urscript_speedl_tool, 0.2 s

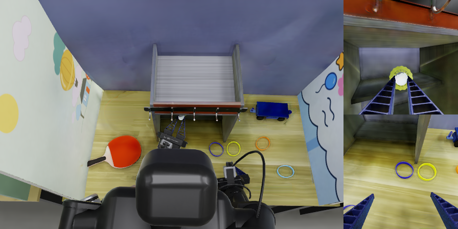R 194 1152 261, -12 59 80, 99 0 15, 103. L 21 1019 438, 37 -37 85, 92 2 -39, 22. Camera 1255, -1 91 41, 100 2 0

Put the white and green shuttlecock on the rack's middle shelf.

speedl(in_tool([0.000, 0.000, 0.000, 0.00, 0.00, 0.00]), a=5) # right
rq_move(0) # right
speedl(in_tool([-0.077, -0.019, 0.182, 0.12, 0.00, -0.02]), a=5) # left
rq_move(255) # left
